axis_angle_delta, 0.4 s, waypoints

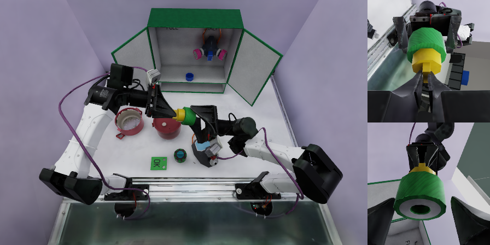R 210 18 343, -7 95 32, -15 -33 93, 81. L 207 77 362, 3 -95 -31, -15 -31 94, 9. Camera -107 37 850, 49 0 -87, -1 -100 0

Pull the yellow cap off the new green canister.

right position: -0.2 0.5 0.1; rotation: 0.13 -0.78 -0.61 3.3; gripper: 8.2
left rotation: -0.99 -0.04 0.15 0.1; gripper: 0.0
